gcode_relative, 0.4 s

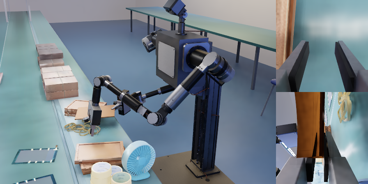R 434 -191 87, 80 59 -7, -7 -2 -100, 6. L 640 102 97, 16 0 -99, -6 -100 -1, 25. Base. Head 0 49. Camera 937 1627 894, -33 -88 -34, -94 35 0

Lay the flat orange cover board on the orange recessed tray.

T1 G91 G1 X0.7 Y-146.5 Z10.4 A2.9 B1.1 C-16.5 S0.0
T2 G91 G1 X0.0 Y0.0 Z0.0 A0.0 B0.0 C0.0 S24.8
M100 (base) 0.0 0.0 -0.1
